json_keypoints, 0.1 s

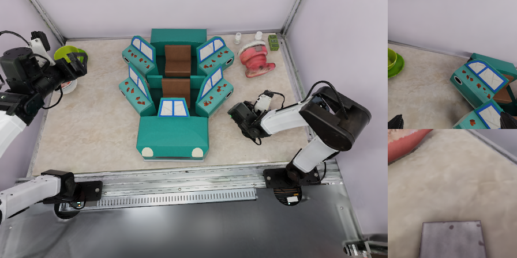R 285 -336 45, 72 -50 -48, -56 -83 2, 95. L 361 326 299, 90 -19 -38, -6 -94 34, 95. Camera -150 -26 829, 42 -3 -91, -7 -100 0
{"right": {"points": [198.2, -276.5, 102.8, 316.7, -288.6, 43.5, 252.6, -383.8, 45.9]}, "left": {"points": [252.5, 349.1, 344.5, 357.8, 272.3, 318.2, 364.2, 380.2, 279.3]}}

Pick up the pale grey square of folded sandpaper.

{"right": {"points": [204.8, -279.0, 85.0, 323.6, -286.2, 25.5, 262.0, -383.0, 25.0]}, "left": {"points": [252.5, 349.1, 344.6, 357.8, 272.3, 318.3, 364.2, 380.2, 279.4]}}
